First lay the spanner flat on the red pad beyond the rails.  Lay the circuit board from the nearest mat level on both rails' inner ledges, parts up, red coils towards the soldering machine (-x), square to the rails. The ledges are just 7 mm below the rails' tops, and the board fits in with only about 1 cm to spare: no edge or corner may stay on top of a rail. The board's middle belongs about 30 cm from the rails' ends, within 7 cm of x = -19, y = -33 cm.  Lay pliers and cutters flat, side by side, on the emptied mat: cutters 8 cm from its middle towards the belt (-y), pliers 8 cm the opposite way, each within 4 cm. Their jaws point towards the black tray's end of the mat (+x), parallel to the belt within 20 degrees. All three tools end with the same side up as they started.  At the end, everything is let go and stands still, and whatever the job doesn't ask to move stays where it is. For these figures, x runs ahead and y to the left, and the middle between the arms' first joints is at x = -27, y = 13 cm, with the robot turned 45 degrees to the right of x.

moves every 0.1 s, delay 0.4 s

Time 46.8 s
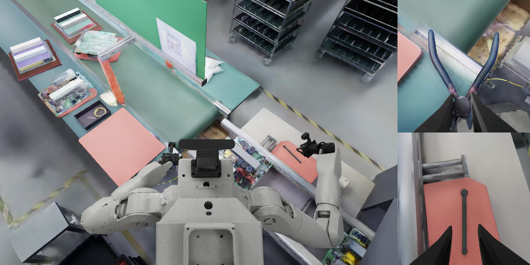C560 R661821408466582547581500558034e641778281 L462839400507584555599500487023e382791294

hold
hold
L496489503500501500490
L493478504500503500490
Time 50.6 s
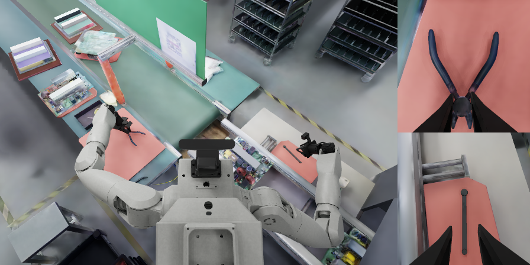C560 R661821408466582547581500558034e641778281 L386835442540589478452500412023e376758350

L496506501500500500490
L498507502
L498507502e504496507
L499504502e501495505
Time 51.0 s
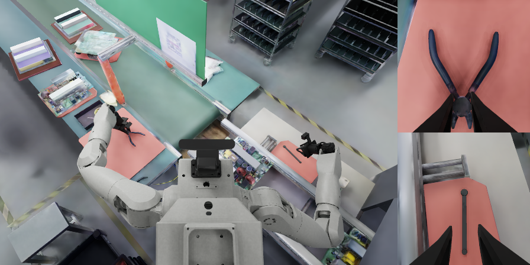C560 R661821408466582547581500558034e641778281 L384837443539589477450500413023e378757353

L498497502
L498497502
L498498501
L498499501
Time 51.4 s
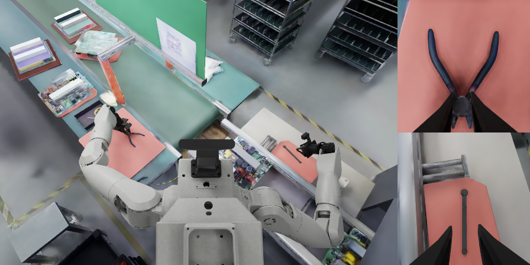C560 R661821408466582547581500558034e641778281 L383840443539589477450500414023e379757355

L498499501
L499499501
hold
hold
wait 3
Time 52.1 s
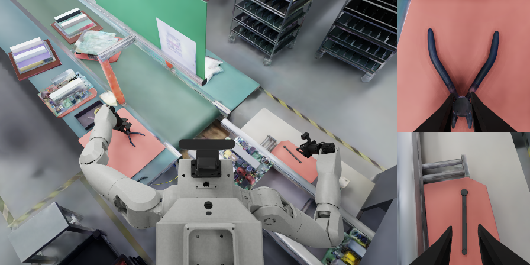C560 R661821408466582547581500558034e641778281 L383840444539589477450500414023e379756355

L500500500500500500523
L500500500500500500523
L500499500500500500520
hold
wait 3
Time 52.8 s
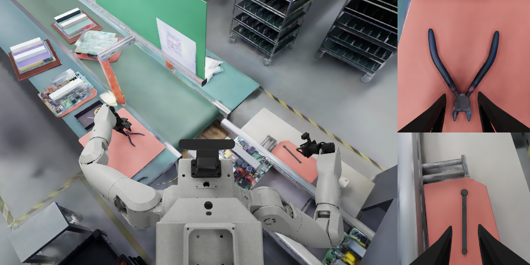C560 R661821408466582547581500558034e641778281 L383840444539589477450500413043e379756355

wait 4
L501489498
L501478496
L502476483501497501500
L501479472502493502500
L499483467501492503500e462479458
L498493459500492504500e466480456
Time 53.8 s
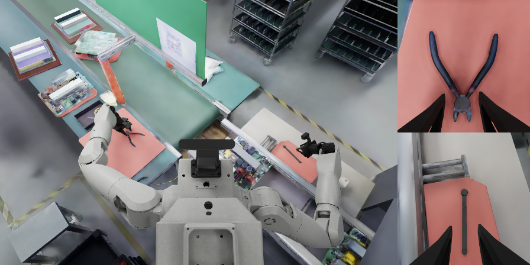C560 R661821408466582547581500558034e641778281 L384838444539589477450500414044e377755354

L501499458500492504500
L504501458500492503500
L501501473500495502500
L502500473500495503500
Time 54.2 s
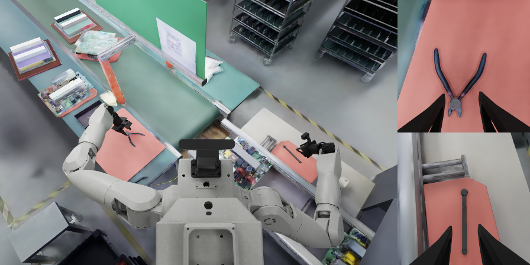C560 R661821408466582547581500558034e641778281 L387828436539591483457502410044e366749342

L506501469501493503500
L508499460501493503500
L499502471499495503500
L499501472499495503496
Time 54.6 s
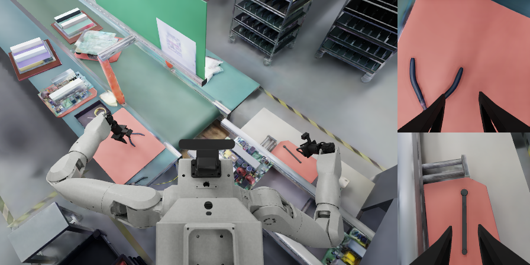C560 R661821408466582547581500558034e641778281 L388828424537592488467501406044e357742328

L506500469500493503500
L510499461500493503500
L500501472499495502500
L500500473499495502500
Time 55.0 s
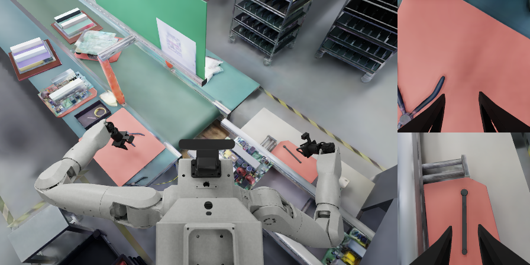C560 R661821408466582547581500558034e641778281 L390828412534594492475501403044e352736317

L505500469500493503500
L510498461500492503500
L502501472499495502500
L501500473499495502500
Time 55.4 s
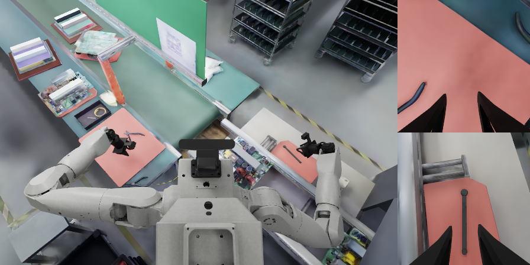C560 R661821408466582547581500558034e641778281 L393828401531595495484500401041e349730309

L505499470500493503500
L509497461500492503500
L502500472499495503500
L502500473499495503500
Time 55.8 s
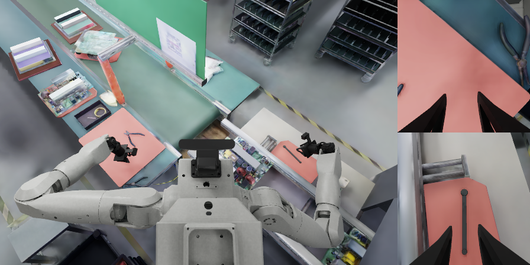C560 R661821408466582547581500558034e641778281 L395827390528596498493500400041e347723301

L506499471500492503500
L509498461499492503500
L502500470498495502500
L502502479499496502500
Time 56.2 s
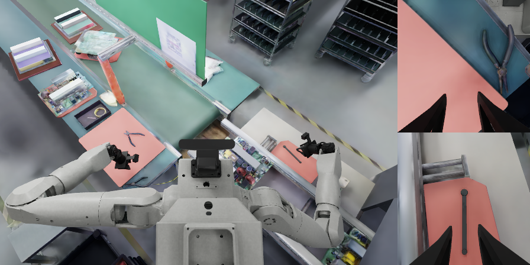C560 R661821408466582547581500558034e641778281 L398827379524597501502501400041e346717294

L503504482500495502500
L506504479499495502500e500488497
L504505477498496501500e500489498
L502505482499497502500
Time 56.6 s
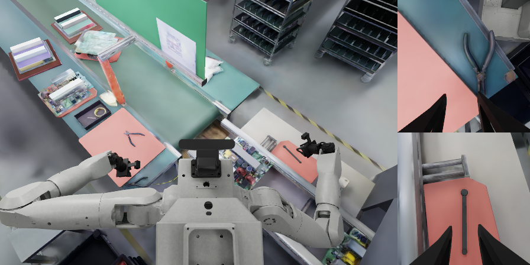C560 R661821408466582547581500558034e641778281 L400827368521598503511500401041e346711289

L502505482498498501500
L502505489
L501506495
L500507496
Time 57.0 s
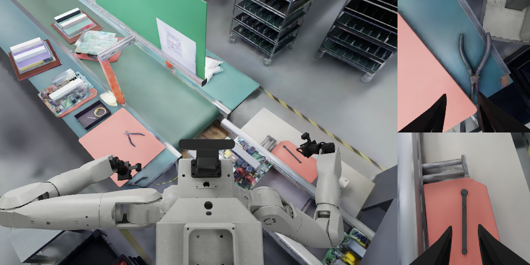C560 R661821408466582547581500558034e641778281 L402828363518598505517502401041e346708287

L501508494
L502508495
L501506496
L500504498
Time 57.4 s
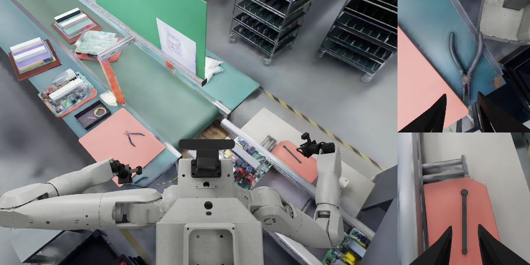C560 R661821408466582547581500558034e641778281 L402829359518598504518501402041e346707287

L499502499
hold
hold
hold
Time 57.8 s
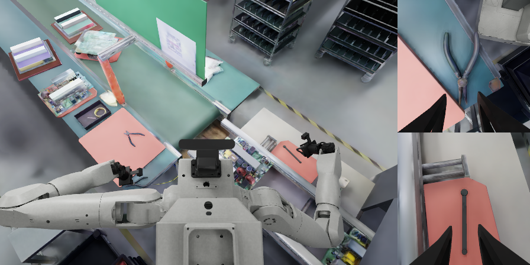C560 R661821408466582547581500558034e641778281 L403831358518598504518500402041e346708287

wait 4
L499512499500499501500
L499520499500498501500
L501522497
L502517498
L500513500
L500511500
L501510500
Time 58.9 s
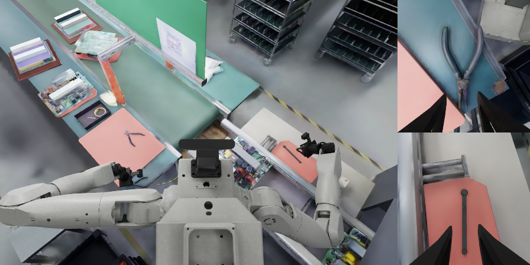C560 R661821408466582547581500558034e641778281 L402837357517598504520501402041e346711289

L501508500
L501507500
L501505500
L501505500
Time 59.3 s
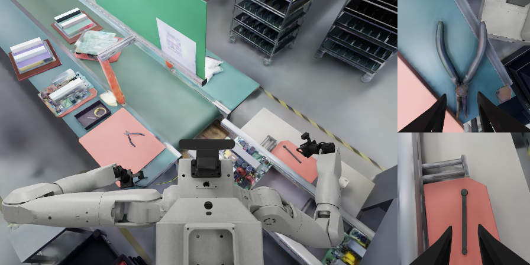C560 R661821408466582547581500558034e641778281 L402842357517599504520501402041e346715290

L501506500
L500504500500500499460
L501502500499500499460
L500500500499500500475
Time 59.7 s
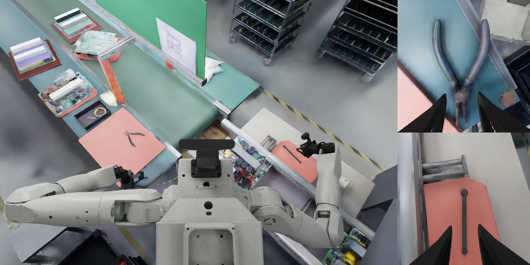C560 R661821408466582547581500558034e641778281 L402845357517598504520501402041e346716291

L500499501500500500482
L501499501500500500482
L501499501500500500482
hold
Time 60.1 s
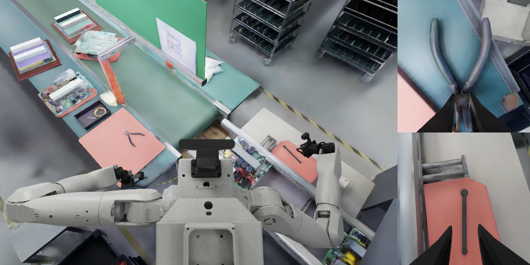C560 R661821408466582547581500558034e641778281 L402846357517598504520501402019e346717292

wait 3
L499488501
L498476502
L489465513500504500490
L478460527501509500490
L473474537503512501490
L472491535503511501490
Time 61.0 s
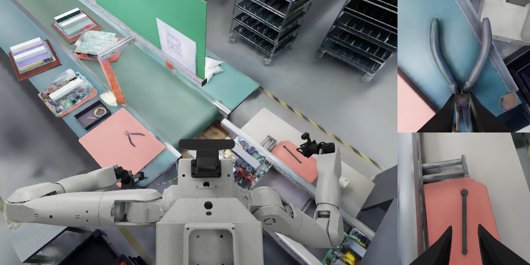C560 R661821408466582547581500558034e641778281 L402845356518598503520499402019e346717292

L476501530501512500490
L490500517500507499490
L488499520501507499490
L483498526500510499490
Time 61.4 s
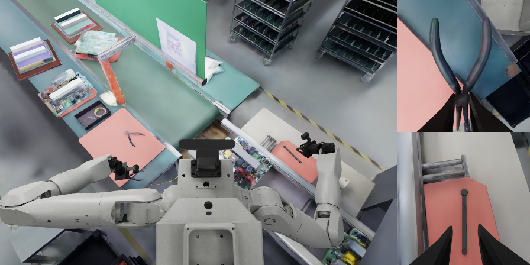C560 R661821408466582547581500558034e641778281 L394833366517599501507500400019e346712290

L474499534501512501490
L486499526502507500490
L488499522501507499490
L484499525500510499490
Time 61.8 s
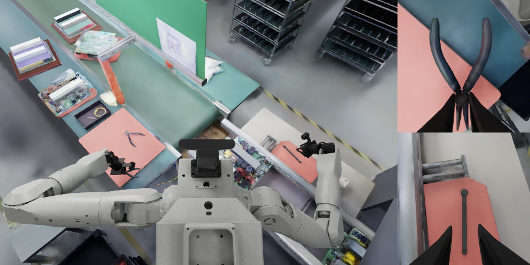C560 R661821408466582547581500558034e641778281 L388834372518598497494498400019e346716293

L475500532501511501490
L485497526502507500490
L488498523501508499490
L483499525500511499490
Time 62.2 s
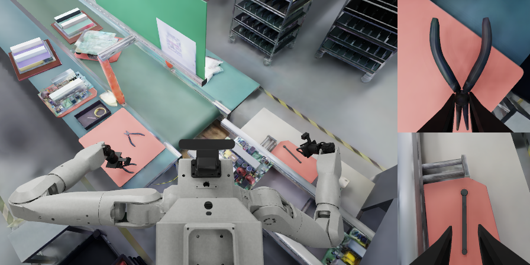C560 R661821408466582547581500558034e641778281 L381834382518598495480498402019e346721297

L475500532500511500490
L487497524501507500490
L488498524502508500490
L483499525501512499490
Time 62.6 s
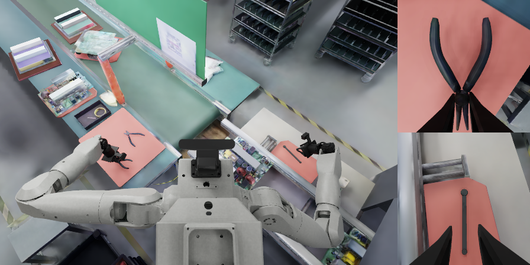C560 R661821408466582547581500558034e641778281 L374834391517598493467499405019e347726303

L477500529500512500490e509524519
L484504529501509500490e510526519
L489514520500507499490
L492523508498506499490
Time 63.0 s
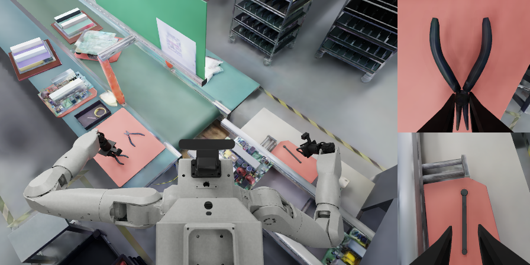C560 R661821408466582547581500558034e641778281 L367835401516598491455499411019e349732309

L493519504498505500490
L494509509500503500490
L495503507
L496502506
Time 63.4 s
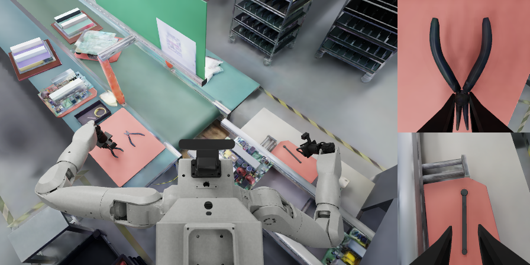C560 R661821408466582547581500558034e641778281 L360835413515599492444502417019e353740316

L497503505
L496504504
L499504504
L499505504
